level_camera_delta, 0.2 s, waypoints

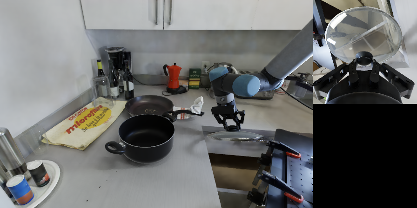R 373 429 612, 39 92 -5, -78 36 52, 43. Camera 921, 0 45 90, 100 0 0

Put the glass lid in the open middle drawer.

R506532504500500500460
